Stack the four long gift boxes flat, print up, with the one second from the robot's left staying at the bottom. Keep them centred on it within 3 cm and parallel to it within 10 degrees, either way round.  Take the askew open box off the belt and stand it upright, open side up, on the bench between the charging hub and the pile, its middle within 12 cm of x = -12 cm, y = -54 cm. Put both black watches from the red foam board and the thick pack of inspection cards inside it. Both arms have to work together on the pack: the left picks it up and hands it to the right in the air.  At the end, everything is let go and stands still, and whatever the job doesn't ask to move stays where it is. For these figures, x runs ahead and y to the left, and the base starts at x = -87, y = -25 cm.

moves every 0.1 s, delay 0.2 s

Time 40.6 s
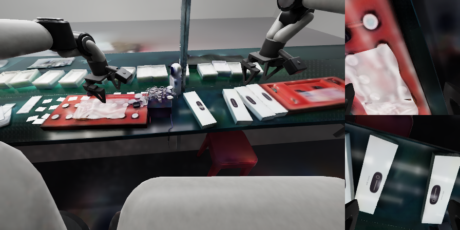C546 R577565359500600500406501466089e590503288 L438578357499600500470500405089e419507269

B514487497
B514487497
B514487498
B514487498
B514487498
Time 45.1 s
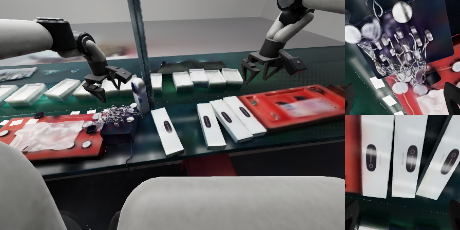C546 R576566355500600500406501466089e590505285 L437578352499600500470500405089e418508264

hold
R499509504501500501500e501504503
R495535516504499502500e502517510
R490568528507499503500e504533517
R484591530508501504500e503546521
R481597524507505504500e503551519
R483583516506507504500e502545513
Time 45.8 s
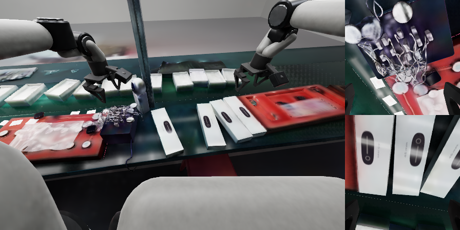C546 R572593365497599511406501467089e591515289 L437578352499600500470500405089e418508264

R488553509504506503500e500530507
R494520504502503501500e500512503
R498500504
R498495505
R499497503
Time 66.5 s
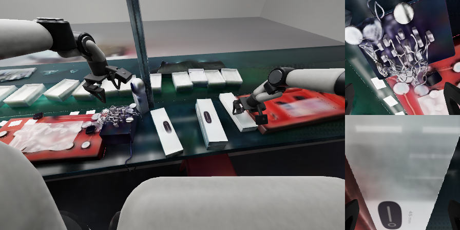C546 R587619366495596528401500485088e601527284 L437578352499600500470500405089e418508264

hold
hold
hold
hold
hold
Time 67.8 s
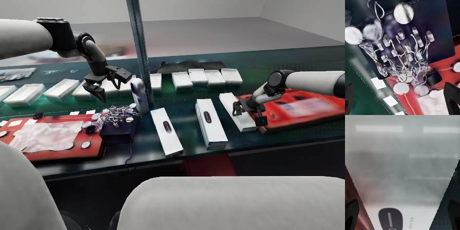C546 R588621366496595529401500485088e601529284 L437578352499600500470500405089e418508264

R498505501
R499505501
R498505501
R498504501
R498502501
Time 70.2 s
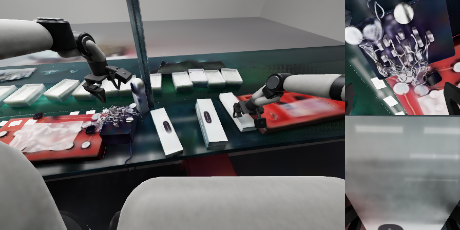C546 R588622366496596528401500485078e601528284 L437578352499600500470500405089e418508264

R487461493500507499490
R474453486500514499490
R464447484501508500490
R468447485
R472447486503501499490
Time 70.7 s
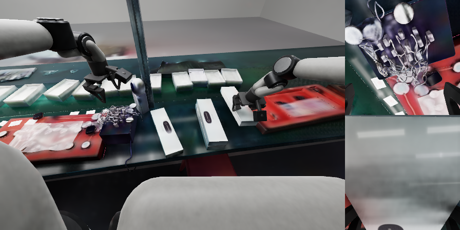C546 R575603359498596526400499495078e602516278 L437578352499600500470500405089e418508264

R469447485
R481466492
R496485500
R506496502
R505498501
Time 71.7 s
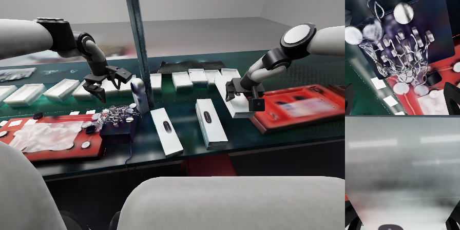C546 R565588354498596529400499496078e602508272 L437578352499600500470500405089e418508264

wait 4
R493506498e499501503
R477524493500499499490e498507508
R457542483e497514514
R440553470498497501490e496520517
R443548465498498501490e496520516
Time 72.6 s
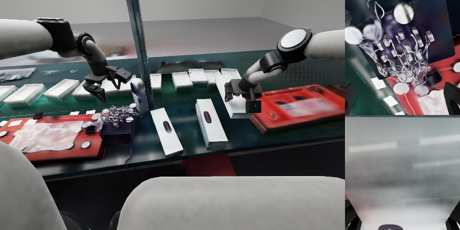C546 R560594354501595532400501498078e602509274 L437578352499600500470500405089e418508264

R462529474e497513510
R482510489e498505505
R494500499
R498500500
hold
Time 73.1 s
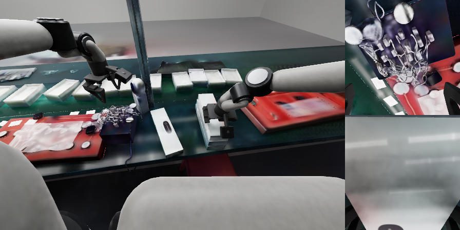C546 R544609343499596529400500497078e601515278 L437578352499600500470500405089e418508264

hold
R498500499
hold
R498500499
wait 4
R500499499499500501514
R500498500499500501512
R500492499499500500510
R501486500
R501474499
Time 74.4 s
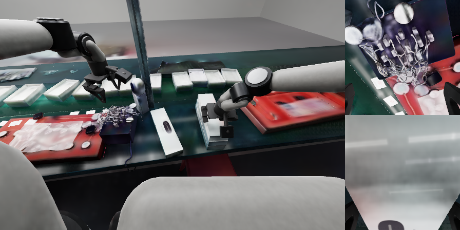C546 R544608343499596529400500497088e600514278 L437578352499600500470500405089e418508264

R502466500
R488458509497492500500
R474455518494485499500
R480471516497490499500
R490492502499495500500
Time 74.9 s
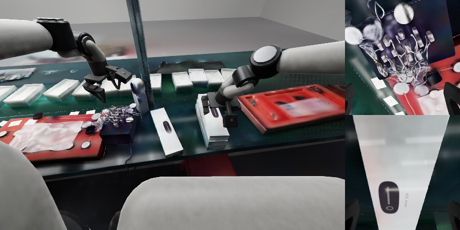C546 R538589349497597526401501486088e598510278 L437578352499600500470500405089e418508264

R500504494
R501503495
R500501497
R500501497
R500501497
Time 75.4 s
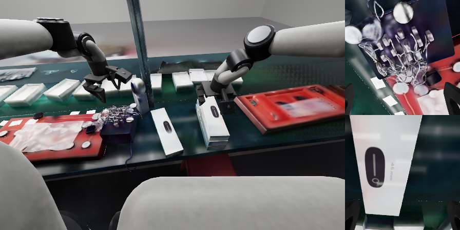C546 R537588350497597525401501484088e595509281 L437578352499600500470500405089e418508264

R501500498
hold
hold
hold
hold
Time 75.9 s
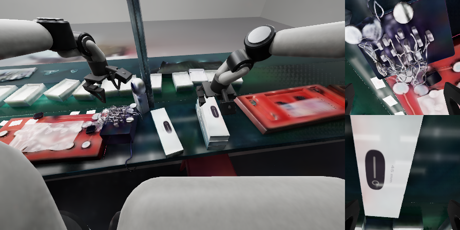C546 R537588349496597525401500483088e594510283 L437578352499600500470500405089e418508264

R495503501e498503504
R483514503499497498500e491512516
R466527506498495497500e482525530
R446537507498492497500e471538540
R433542502497492498500e464548541
R423541496497492500500e458553537
R419536491497493501500e455553530
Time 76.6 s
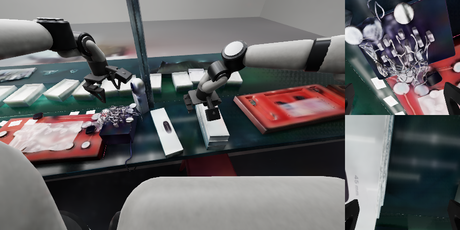C546 R520602350499598520404504474088e586522293 L437578352499600500470500405089e418508264

R426527488497495502500e457546521
R439517487498497503500e464535512
R462508492e478521506
R484502499e490508502
R497499504
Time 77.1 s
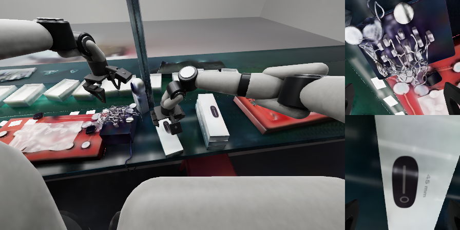C546 R488615344494599515407500464088e570541304 L437578352499600500470500405089e418508264

R501498506
R501498505
R501498505
R501498505
R501498503
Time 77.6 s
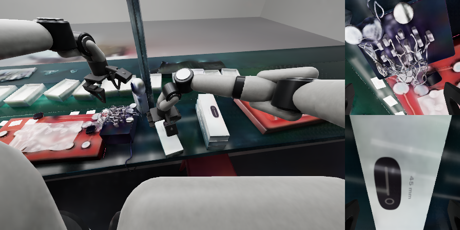C546 R488615345494599516406500465088e568543304 L437578352499600500470500405089e418508264

R500498502
hold
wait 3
R499504500e499502500
R500513500e498507499
R500517498e499509499
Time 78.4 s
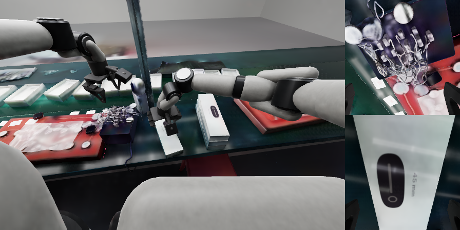C546 R488615346495598517406501466088e568544304 L437578352499600500470500405089e418508264

R499511497e500506499
R498503497
R498500498
R499500498
R499500498
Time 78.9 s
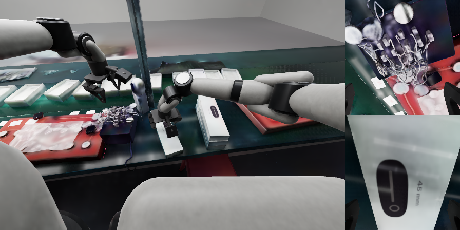C546 R488619346495598517406501467088e567546304 L437578352499600500470500405089e418508264

R499500498
hold
hold
R500502499
R500504499
R500505499
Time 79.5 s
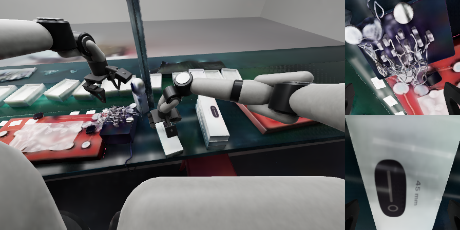C546 R488619346495598517406501467088e567546304 L437578352499600500470500405089e418508264

R500505499
R499504500
R499504500
R499504500
R499505499
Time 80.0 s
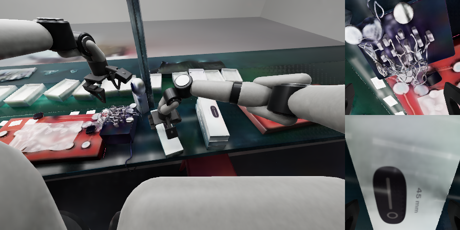C546 R488622346495598517406501466088e567547304 L437578352499600500470500405089e418508264

R500505500
R500505500
R499504500
R499504499
R499504499
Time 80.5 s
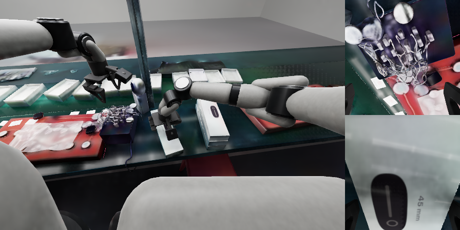C546 R488624346495598517406501466088e566548304 L437578352499600500470500405089e418508264

R499503500
hold
hold
hold
hold
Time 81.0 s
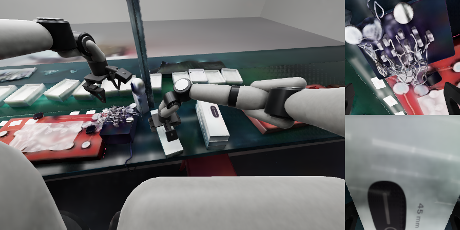C546 R488625346495598517406501466088e566549304 L437578352499600500470500405089e418508264

R500499500500500500477
R500499500500500500477
R500499500500500500487
R500498500499500500488
R500494500500500500488
R500490501500500500488
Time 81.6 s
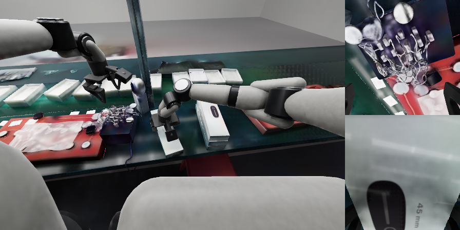C546 R488625346495599516406500467078e566548304 L437578352499600500470500405089e418508264

R500484499
R500480500
R500474501
R501471502
R517461506
R534454509
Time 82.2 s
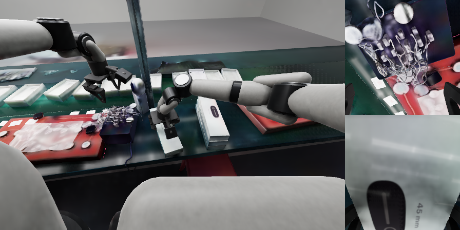C546 R488616344494599515406499466078e570542303 L437578352499600500470500405089e418508264

R545450513
R546451512
R544451510
R543450510
R543450510
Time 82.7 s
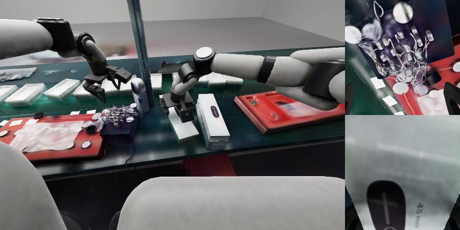C546 R507594349494599515406499467078e581528299 L437578352499600500470500405089e418508264

R542449509
R526467506
R511486505
R502497500
R501498499
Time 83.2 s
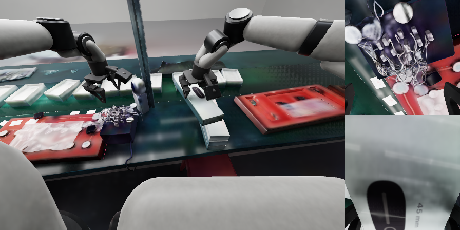C546 R520578352494598517405500468078e587518294 L437578352499600500470500405089e418508264

R501498499
R501498499
R501498499
hold
hold
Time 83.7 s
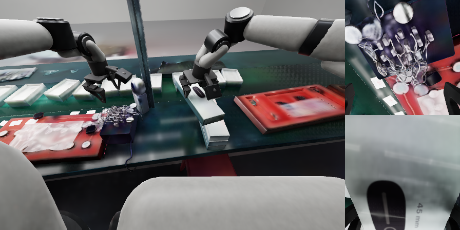C546 R520578352494598516406500467078e588519293 L437578352499600500470500405089e418508264

R513513504499506501490e508505497
R545544512499518501490e524517488
R573570516500528500490e536526479
R570565507499524499490e531522480
R535531500499511500490e515510489
hold
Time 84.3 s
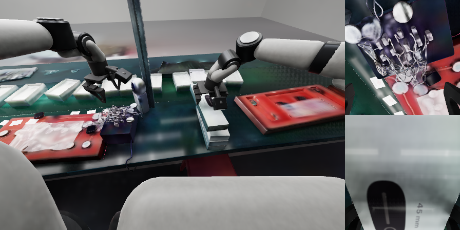C546 R544601355501599516400502495078e595524290 L437578352499600500470500405089e418508264

R498497502
R498497502
R498497502
R498497502
R499498501
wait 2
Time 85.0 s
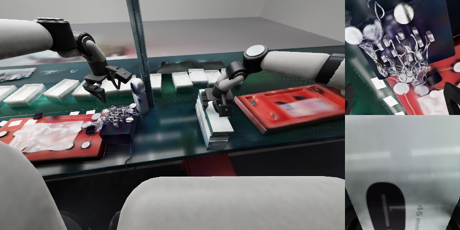C546 R544601356499599516400500496078e598527287 L437578352499600500470500405089e418508264

hold
hold
R500499501500500500514
R500498501500500500512
R500492500500500500510
R500487499
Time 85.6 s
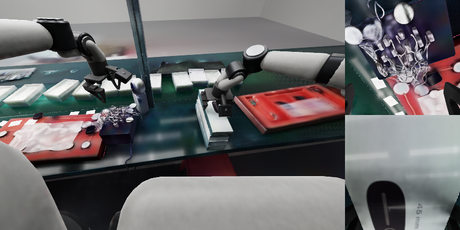C546 R543601356499599517400500496087e598525287 L437578352499600500470500405089e418508264

R501475499
R502466500
R503476501
R503491501
R503501497
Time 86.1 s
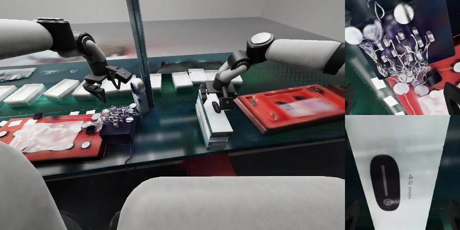C546 R542589357498598518400499496088e598522287 L437578352499600500470500405089e418508264

R503503496
R503502497
R502501498
hold
hold
